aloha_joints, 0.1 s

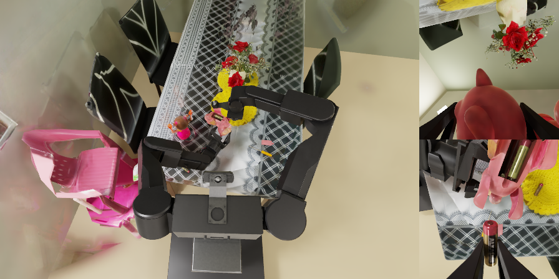R joints -104 24 109 -87 -96 22 75, 470 -73 310, 5 0 -100, 99 -14 5, 14. L joints 59 -16 -113 89 -113 -60 -27, 505 -32 148, 87 -50 5, 45 83 33, 66. Camera -160 4 1281, 47 3 -88, 3 -100 -2
[1.031, -0.280, -1.969, 1.549, -1.967, -1.054, -0.464, 0.66, -1.823, 0.418, 1.898, -1.513, -1.674, 0.380, 1.318, 0.14]

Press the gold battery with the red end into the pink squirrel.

[1.017, -0.140, -1.972, 1.380, -1.944, -1.048, -0.468, 0.25, -1.791, 0.301, 1.915, -1.330, -1.742, 0.191, 1.348, 0.07]
